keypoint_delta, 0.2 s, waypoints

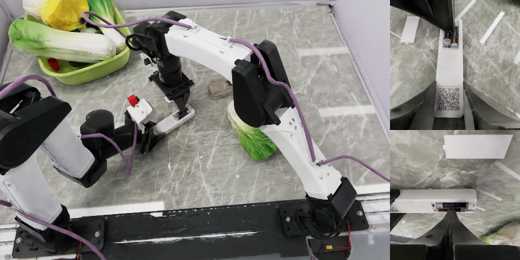R -41 675 450, 0 100 -1, 80 1 59, 0. L -97 692 387, 74 29 60, 63 0 -78, 35. Camera 715, 0 87 49, 100 0 0

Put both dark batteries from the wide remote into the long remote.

R503492498495499506495499506 L500500500489503510508504487
